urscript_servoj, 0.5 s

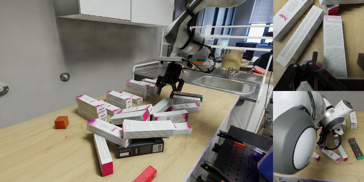R joints -24 9 7 -131 36 121 52, 475 -32 86, -3 56 -83, 100 -6 -8, 74. Camera 135 569 365, 62 -70 -35, -75 -66 2
servoj([-0.4205, 0.1563, 0.1154, -2.2940, 0.6252, 2.1172, 0.9152])
rq_move(41)

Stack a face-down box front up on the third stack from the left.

servoj([-0.3923, 0.2339, 0.1490, -2.3062, 0.6507, 2.2008, 0.9363])
rq_move(39)
